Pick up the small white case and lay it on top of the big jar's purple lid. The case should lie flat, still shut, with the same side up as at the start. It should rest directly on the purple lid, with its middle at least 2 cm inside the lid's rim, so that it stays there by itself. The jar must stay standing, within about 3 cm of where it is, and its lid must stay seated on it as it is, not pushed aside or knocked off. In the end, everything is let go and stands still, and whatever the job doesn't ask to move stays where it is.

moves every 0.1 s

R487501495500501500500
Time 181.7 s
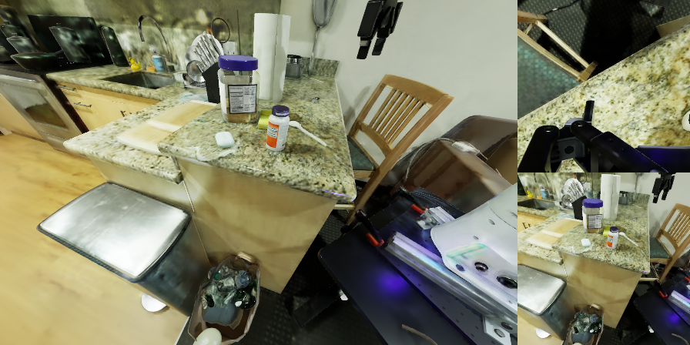C541 R574511384509600499425506434087e638432290

R474502490500503501500
R451503482500505501500
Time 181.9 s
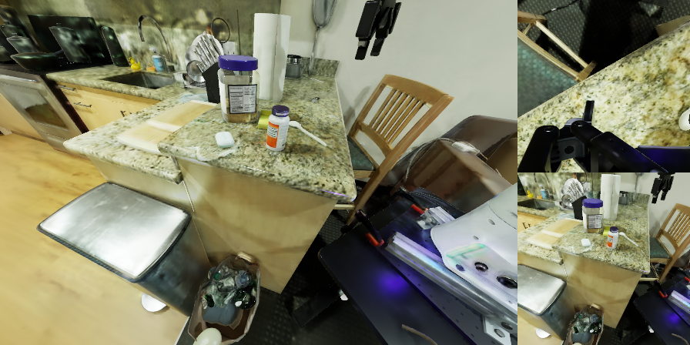C541 R571512382509600499425506434087e638432290

R432503477501508502500
R420502475501509502500
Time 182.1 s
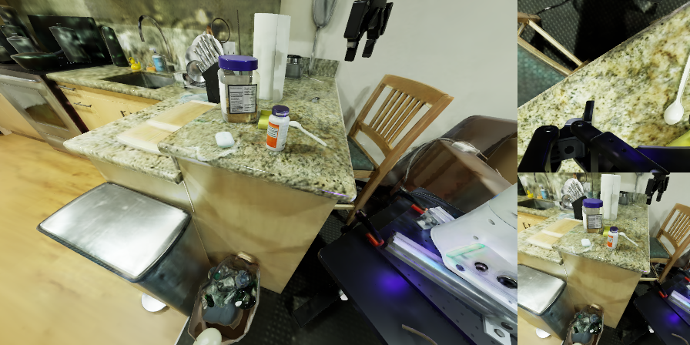C541 R562512378508600499423506437087e636432291

R416501475500509502500
R416502476500510502500
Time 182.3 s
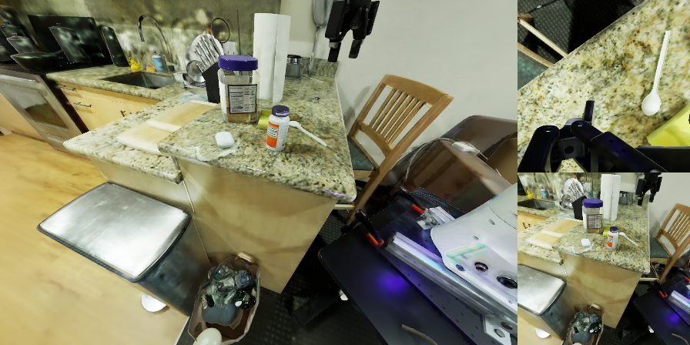C541 R550513373507600500421506440087e633432294

R416502478499510502500
R415504478499511503500
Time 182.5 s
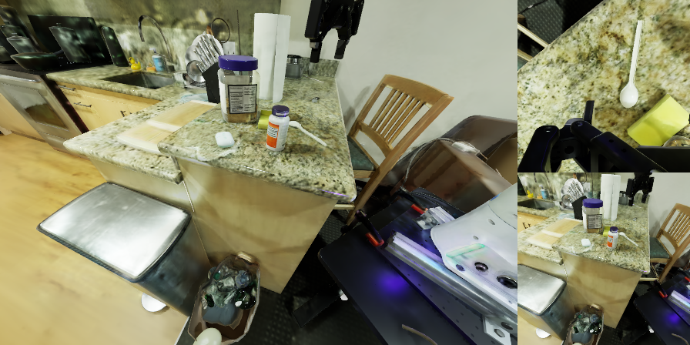C541 R538513369506600500418505443087e628432297

R414505478499511503500
R414508478499511503500
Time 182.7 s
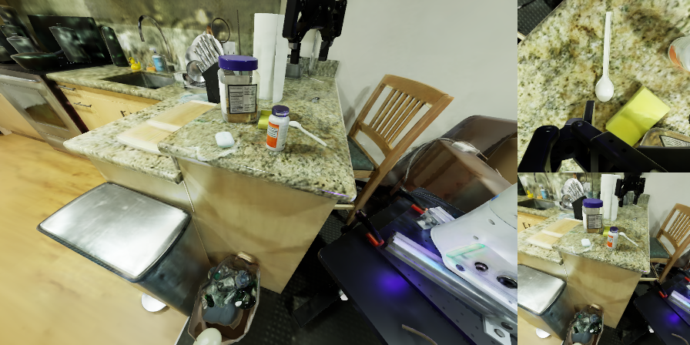C541 R526515365504600500415504447087e624433302

R415511478499510502500
R416516480500510501500
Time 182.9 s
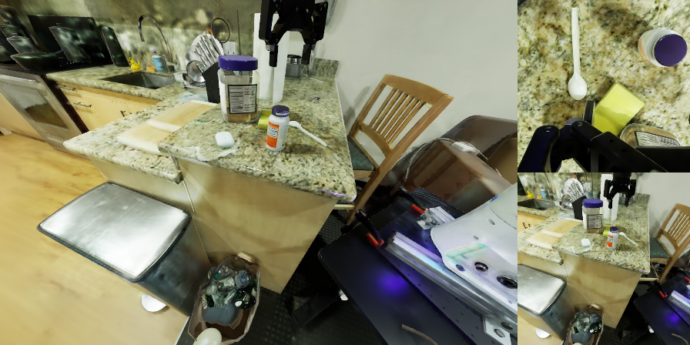C541 R515516360503600499413502450087e618435306

R417520481501510501500
R418527482501510501500
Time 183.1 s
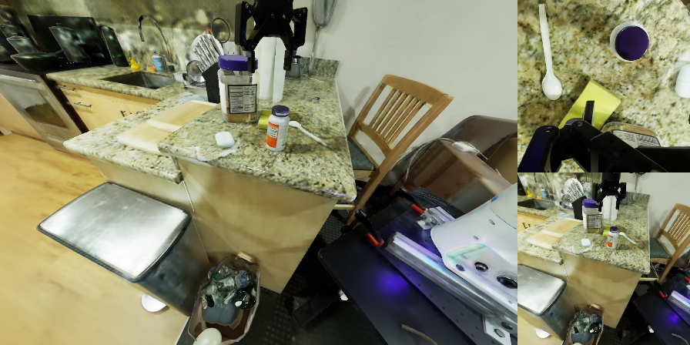C541 R503520356502600499411502454087e611437311

R420533482501510502500
R430537486500510502500
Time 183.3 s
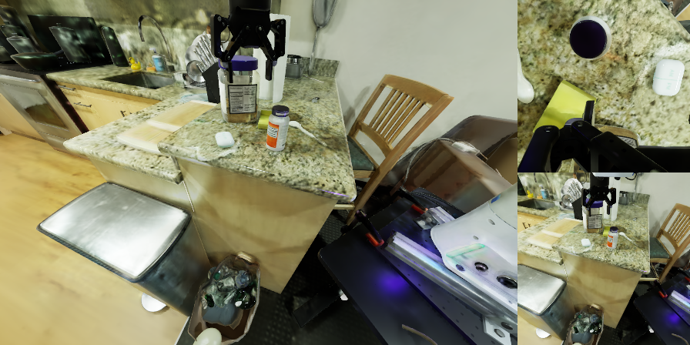C541 R493525352501600500409501458087e604441315

R440539489500509501500
R455534494500508501500
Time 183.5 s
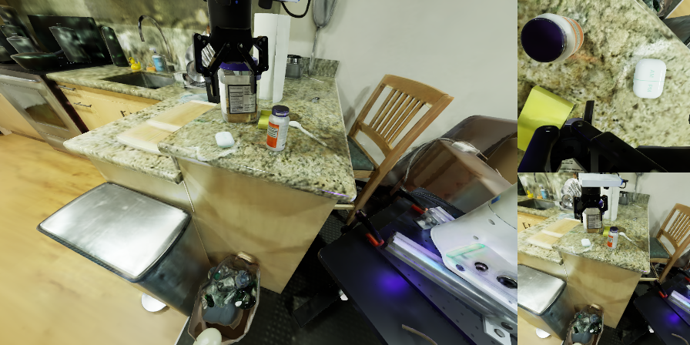C541 R485531350501600499408500461087e598445318

R465528498501506501500
R477515501501505501500
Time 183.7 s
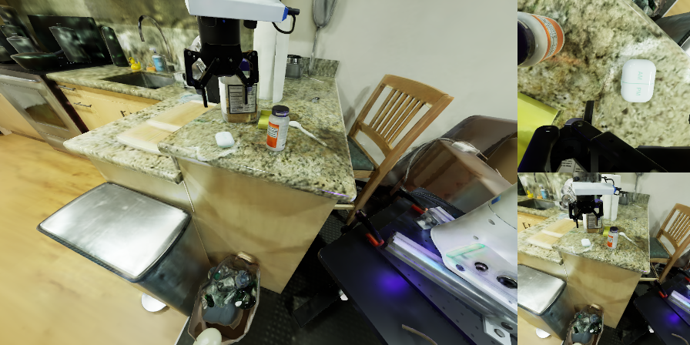C541 R481536349501600499407500463087e595448320

R485505503502503501500
R490498504502502501500
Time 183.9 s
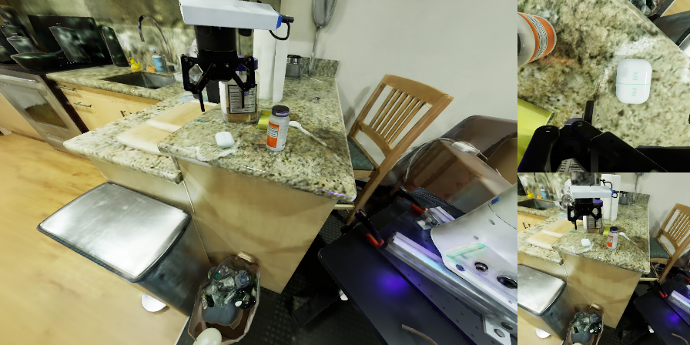C541 R480538349500600498407500464087e593449321

R493495504
R494496503
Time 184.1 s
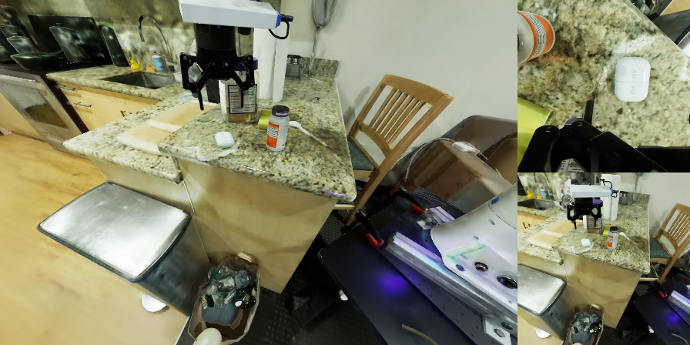C541 R479537349500600499407499464087e593449321

R495497503
R496498502
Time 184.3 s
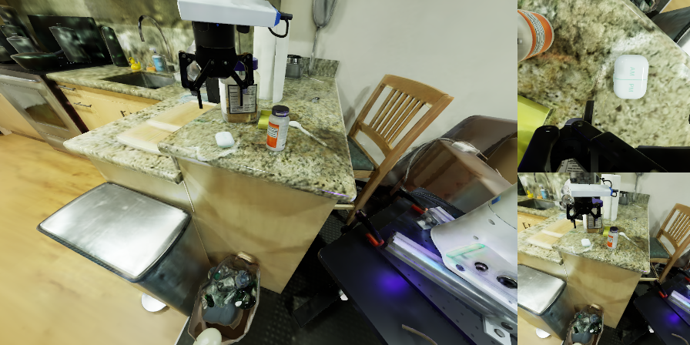C541 R478537349499600500406499465087e593449321

R497500502
R499501501
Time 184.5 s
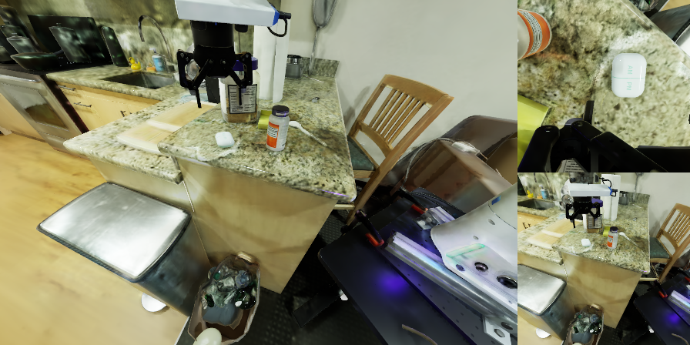C541 R478537349499600500406499465087e593449321

hold
hold
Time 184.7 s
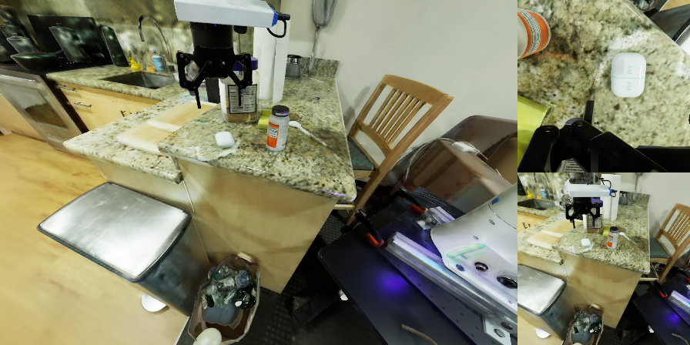C541 R478537349499600500406499465087e593449321

hold
hold
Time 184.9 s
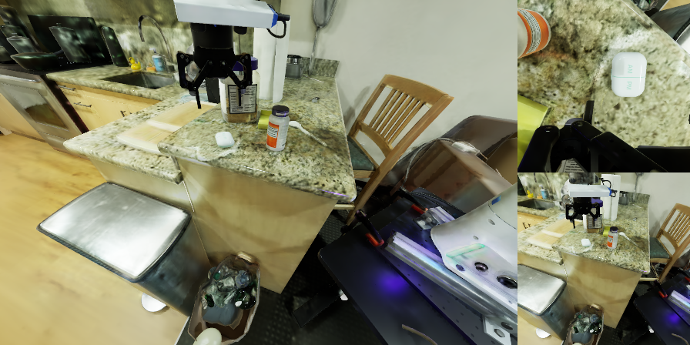C541 R478537350499600500406500465087e592449321

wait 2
R502513498
R503528496
R504540494
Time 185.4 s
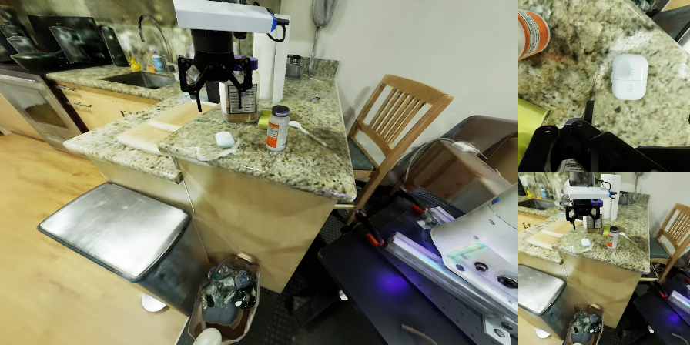C541 R478540349500600500406500465087e592450321

R505548493
R504545494
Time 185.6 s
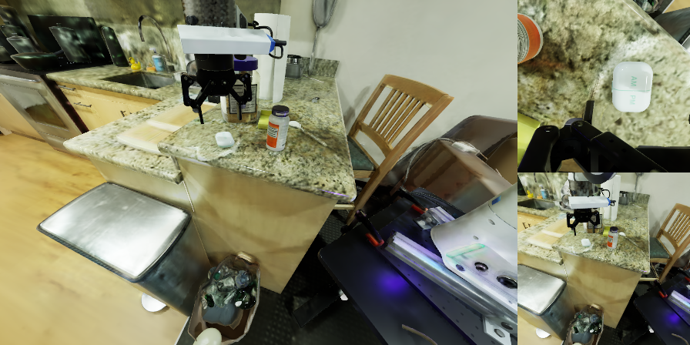C541 R478547348501600500406501465087e591451322

R504539496
R503528498
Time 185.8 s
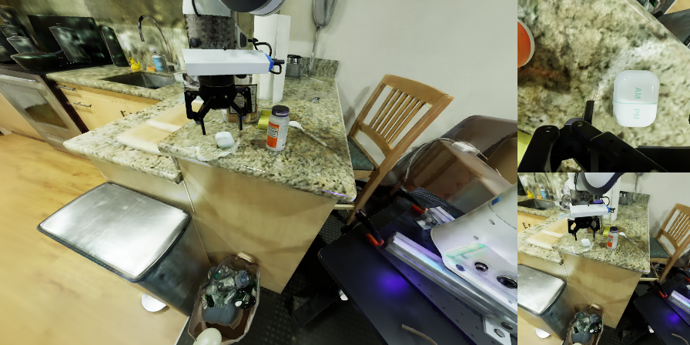C541 R478553347501600499406501465087e590452323

R502520500
R502511500
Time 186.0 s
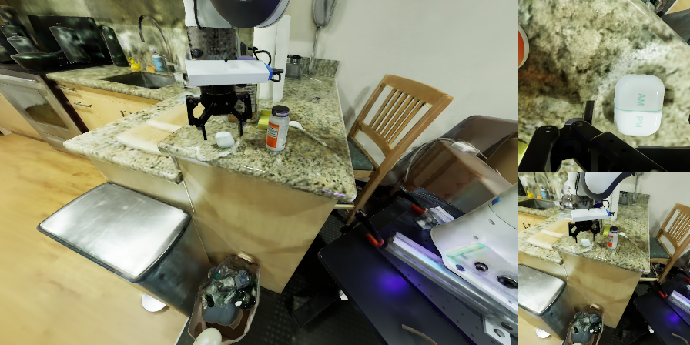C541 R479556347501600499406501465087e589453323

R502506500
R502503499
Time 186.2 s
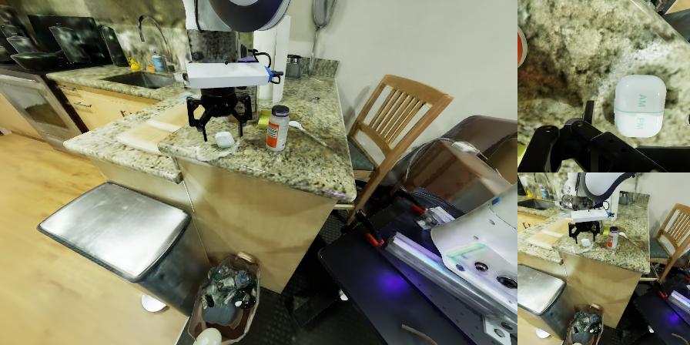C541 R479557348501600499406501465087e589453323

R502502499
R502502499
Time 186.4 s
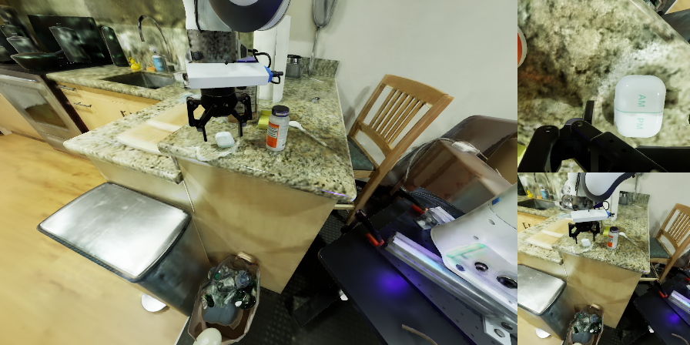C541 R478557348501600499406501465087e589453323

R502502500
R503501500
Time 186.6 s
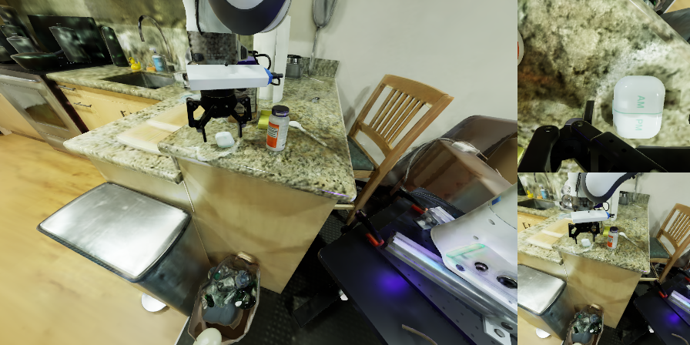C541 R478557347500600500406500465087e589453323

R503500500
R503498500
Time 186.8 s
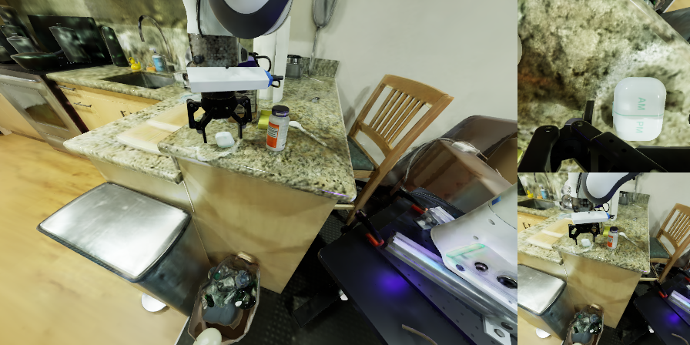C541 R478558347500600500406500465087e589453323

R503497500
R503496500
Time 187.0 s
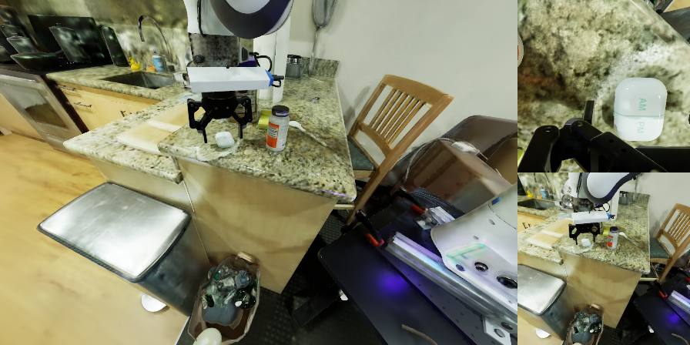C541 R479558347500600500406500465087e589452323

R502497500
hold
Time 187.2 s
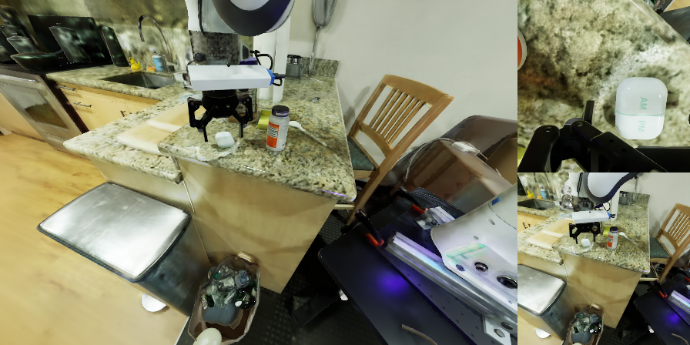C541 R479557347500600501406500465087e590452322

hold
hold
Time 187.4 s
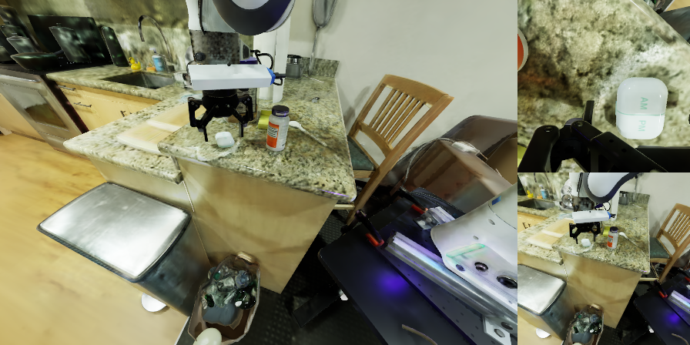C541 R479557347500600501406500465087e590452322

hold
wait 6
R499501500499500500460
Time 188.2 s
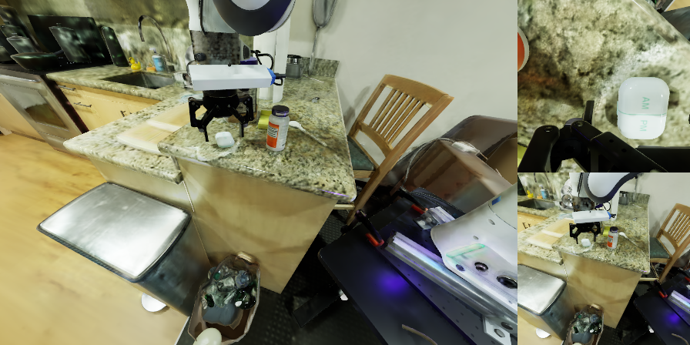C541 R479557347500600501406500465086e590452322

R499501500499500500460
R499501500499500500460
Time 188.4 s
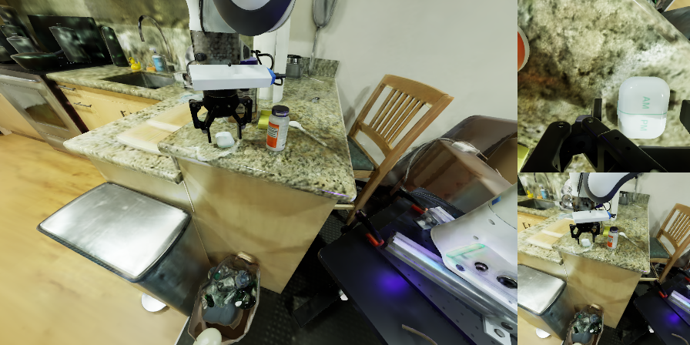C541 R479557348500600501406500465070e590452322

R499501499499500500460
R498501499499500500460
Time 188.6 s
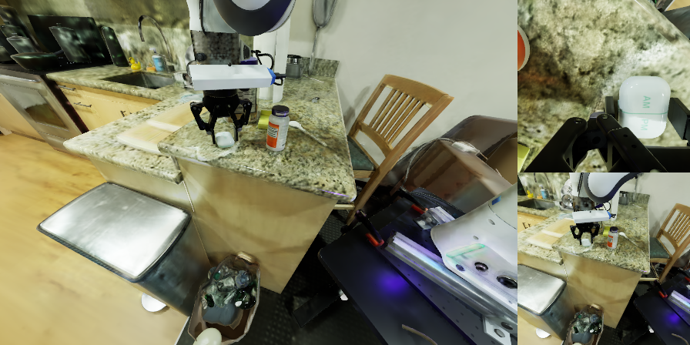C541 R479557348500600501406500465050e590452322

R498501499499500500460
R498501499499500500460
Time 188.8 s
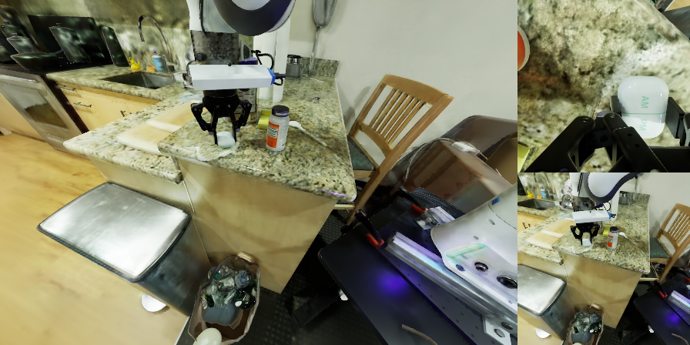C541 R479557348500600501406500465045e590452322

R498501499499500500460
R498501499499500500460
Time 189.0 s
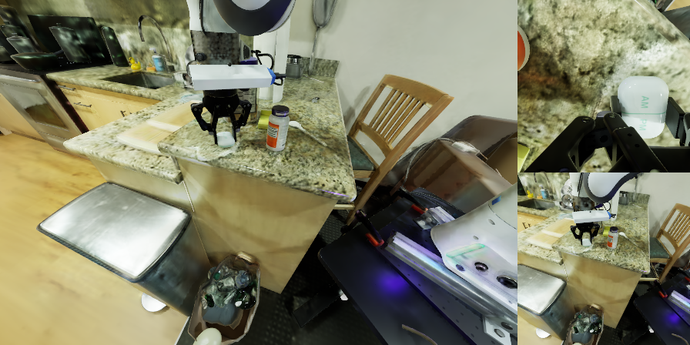C541 R479557348500600500406500466045e590452323

R498501499
R498501499
hold
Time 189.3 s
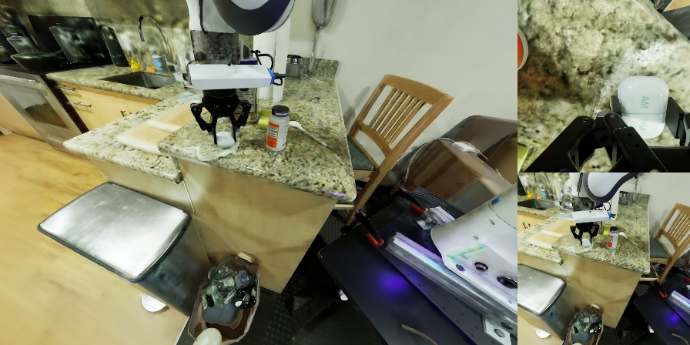C541 R479557348500600500406500466045e590452323

hold
R501489499
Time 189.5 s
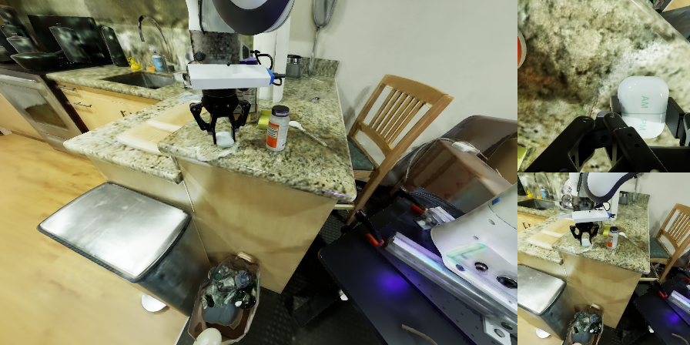C541 R479557348499600500406499466045e590452323

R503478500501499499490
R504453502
